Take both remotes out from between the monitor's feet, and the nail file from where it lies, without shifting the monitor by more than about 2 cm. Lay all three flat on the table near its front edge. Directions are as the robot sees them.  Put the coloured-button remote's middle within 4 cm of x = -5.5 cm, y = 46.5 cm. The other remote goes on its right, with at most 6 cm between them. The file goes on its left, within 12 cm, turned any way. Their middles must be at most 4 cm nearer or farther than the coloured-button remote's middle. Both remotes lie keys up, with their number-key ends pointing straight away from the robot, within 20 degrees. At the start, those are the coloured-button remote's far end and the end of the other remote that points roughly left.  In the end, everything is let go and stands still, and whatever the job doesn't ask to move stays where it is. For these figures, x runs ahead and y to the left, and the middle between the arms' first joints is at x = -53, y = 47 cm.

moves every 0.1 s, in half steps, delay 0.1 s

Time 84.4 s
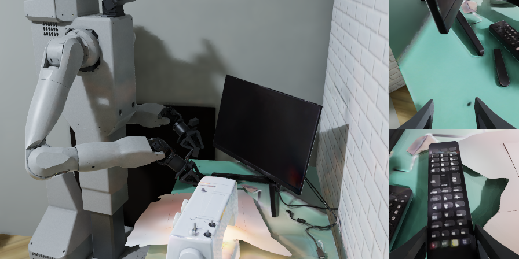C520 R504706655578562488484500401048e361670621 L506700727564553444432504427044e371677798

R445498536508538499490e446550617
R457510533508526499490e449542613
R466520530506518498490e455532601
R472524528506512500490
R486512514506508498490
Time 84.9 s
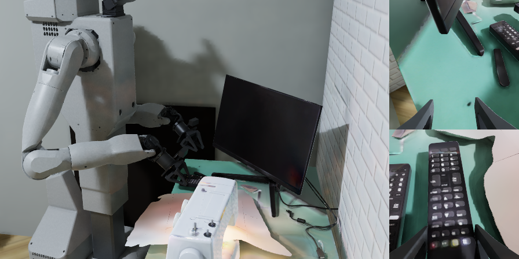C520 R491711663573563473463503407048e350678642 L506700727564553444432504427044e371677798

R497502499501504497490e482510549
R501502497e483512556
R500506511506502498490
R499510520507500497490
R501502504e490506536
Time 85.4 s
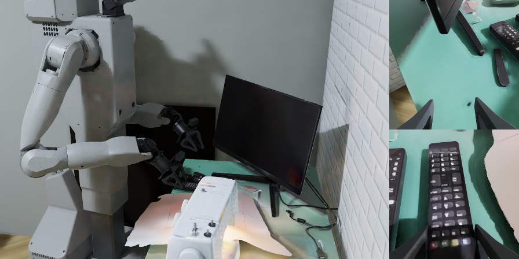C520 R488715664572563471460503408048e345680652 L506700727564553444432504427044e371677798

R503500497e488506543
R503502501
R502502512
R504496505
R504496500e500504517
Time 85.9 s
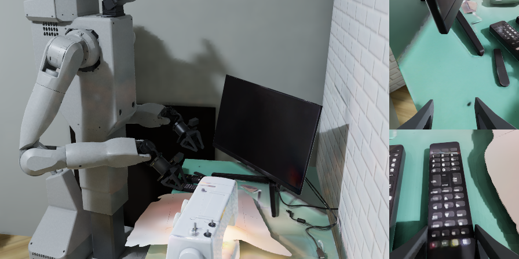C520 R488716664573562470459503409048e343681658 L506700727564553444432504427044e371677798

R505496502e500504517
R504498505
R506496500
R504496499
R504498499
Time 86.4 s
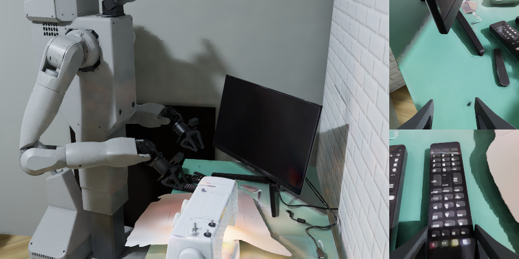C520 R488716664573562470459504409048e342681660 L506700727564553444432504427044e371677798

hold
R503498501500498500514
R501500502500498500511
R500500500500500500509
R500496496
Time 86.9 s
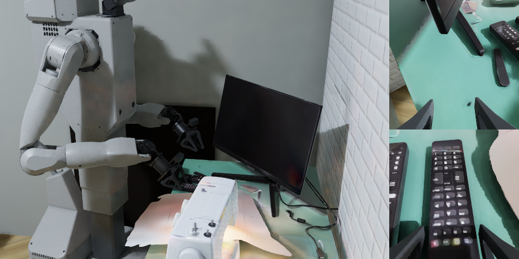C520 R488716665573563471460505408058e342681660 L506700727564553444432504427044e371677798

R501496497
hold
R498472501
R496448500
R487428501
R480424497e477498541
R470426499e470496550
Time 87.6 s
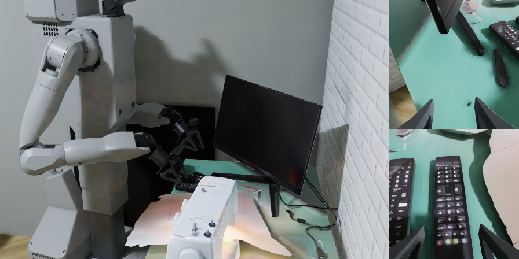C520 R487706664573562471460504408058e342681661 L506700727564553444432504427044e371677798

R466428506
R481456512
R492484501
R497504497
R499502496
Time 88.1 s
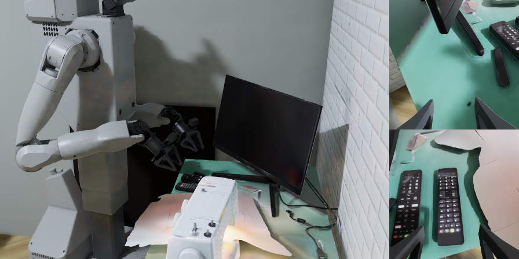C520 R482694665573562472460505408058e337680666 L506700727564553444432504427044e371677798

hold
hold
hold
hold
hold
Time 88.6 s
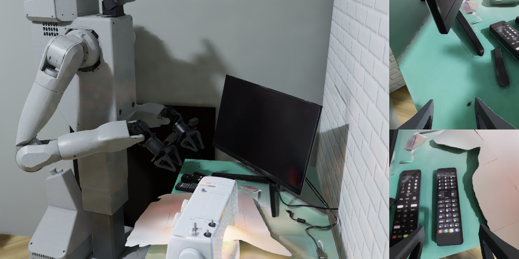C520 R482695665573562471460505408058e337680666 L506700727564553444432504427044e371677798

hold
hold
hold
hold
hold
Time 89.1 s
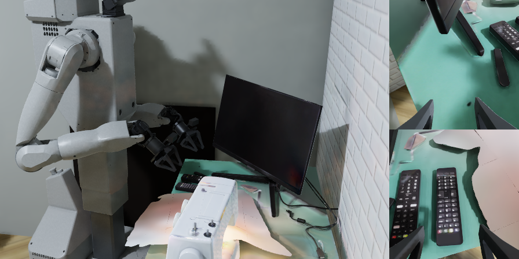C520 R482695665573562471460505408058e337680666 L506700727564553444432504427044e371677798

done
